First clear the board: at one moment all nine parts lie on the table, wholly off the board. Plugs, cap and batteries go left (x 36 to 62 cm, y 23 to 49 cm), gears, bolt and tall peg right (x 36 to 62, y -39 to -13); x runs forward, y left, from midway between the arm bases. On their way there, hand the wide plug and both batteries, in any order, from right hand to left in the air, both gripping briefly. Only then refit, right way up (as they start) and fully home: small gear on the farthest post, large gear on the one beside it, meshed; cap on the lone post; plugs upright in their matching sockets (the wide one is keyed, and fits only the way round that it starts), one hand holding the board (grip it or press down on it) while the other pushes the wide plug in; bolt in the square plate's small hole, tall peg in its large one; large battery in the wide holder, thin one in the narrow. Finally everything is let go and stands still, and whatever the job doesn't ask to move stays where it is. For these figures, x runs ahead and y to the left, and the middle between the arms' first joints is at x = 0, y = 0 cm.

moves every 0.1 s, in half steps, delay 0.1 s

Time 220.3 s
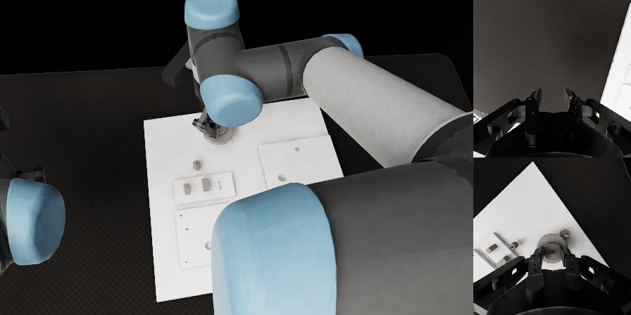C560 R485678369500600500546500589031 L412658315500600500595500530042

R500506498
R500508498
R500508498
R500508498
R500504498
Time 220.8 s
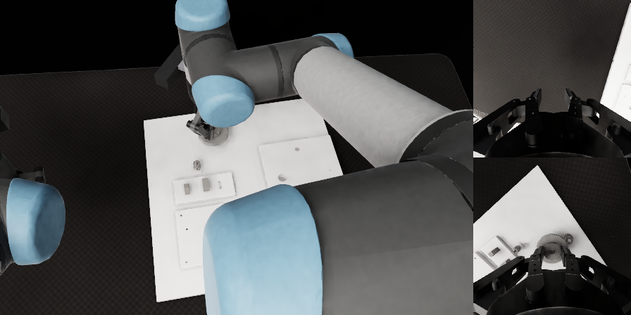C560 R486678369500600500546500589031 L412658315500600500595500530042

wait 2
R500504498
R500504498
R500504498
R500504500
R500506500
R500504500
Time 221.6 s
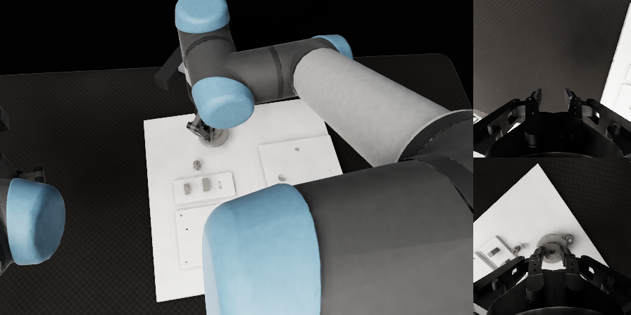C560 R486679368500600500546500589031 L412658315500600500595500530042

R500504500
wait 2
R500502500
R500504500
R500504500
hold
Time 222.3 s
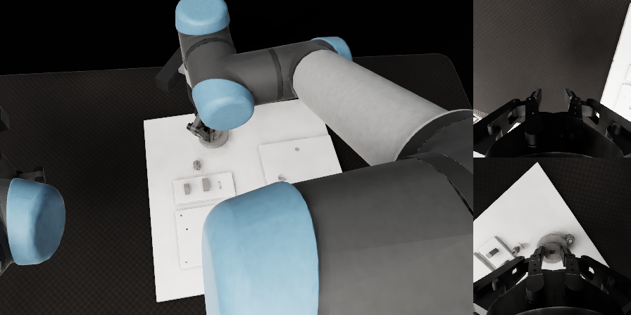C560 R486680368500600500546500589031 L412658315500600500595500530042

R500504500
R500504500
R500504500
R500504500
R500504500
R500504500
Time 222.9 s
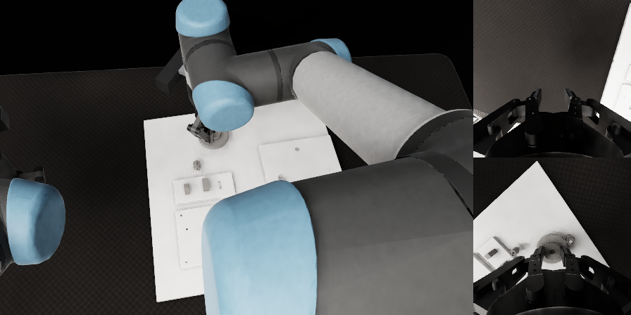C560 R486681368500600500546500589031 L412658315500600500595500530042

R500504500
R500504500
hold
R500502500
hold
R500504500
hold
R500504500
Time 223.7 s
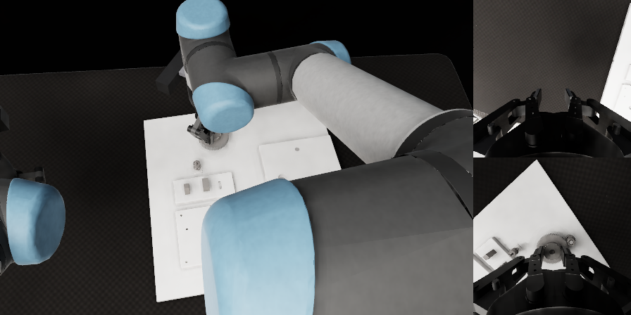C560 R486682368500600500546500589031 L412658315500600500595500530042

R500504500
R500504500
R500504500
R500504500
R500506500
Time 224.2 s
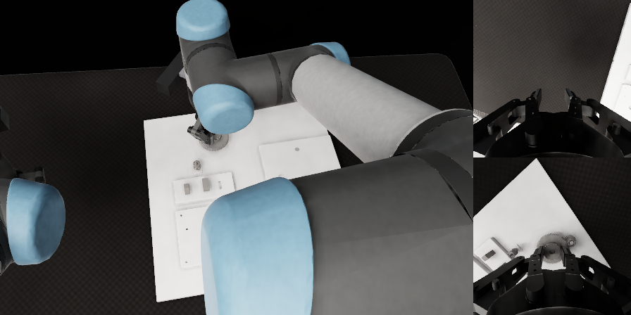C560 R486683368500600500546500589031 L412658315500600500595500530042

R500506500
R500506500
R500504500
R500504500
hold
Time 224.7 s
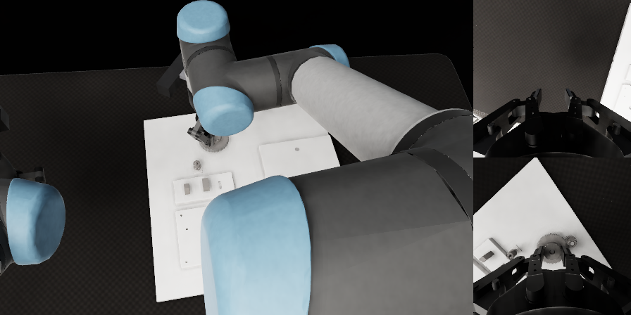C560 R486684369500600500546500589031 L412658315500600500595500530042

R500504500
hold
hold
hold
R500502500
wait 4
R500502498500500500514
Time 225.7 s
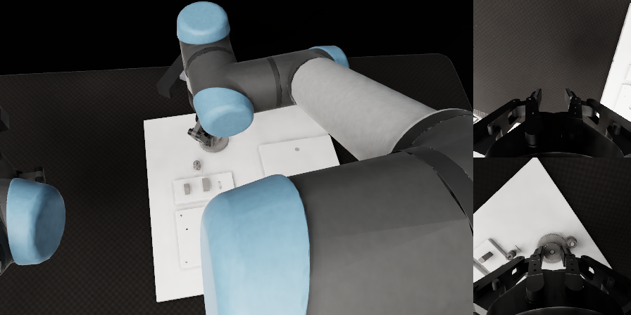C560 R486684369500600500546500589031 L412658315500600500595500530042

R500502498500500500510
R500502498500500500510
R500500500500500500506
hold
hold
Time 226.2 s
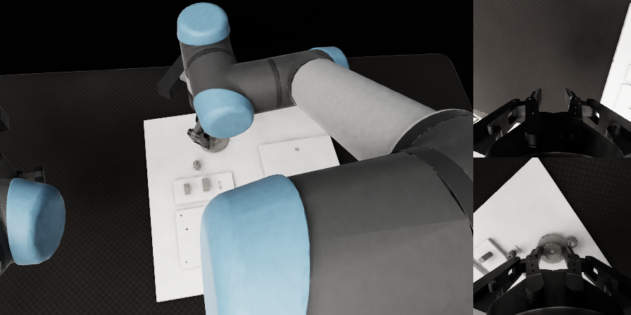C560 R486684368500600500546500589041 L412658315500600500595500530042

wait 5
R500484500
R500470500
R513452493500516500500
R524446489500532500500
R536444482502546500500
R541450481502546500500
